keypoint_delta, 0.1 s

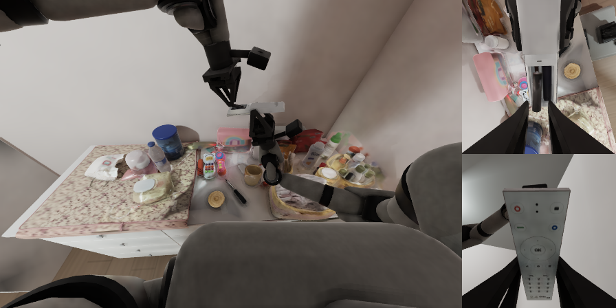R 70 188 355, -43 -90 6, 26 -6 96, 37. L 2 171 376, 25 97 5, -30 13 -95, 21. Base. Camera 604, 0 72 70, 100 -1 0

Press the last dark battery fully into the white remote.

R500500500509498535490502465 L500500500499501496501499504 B500500500
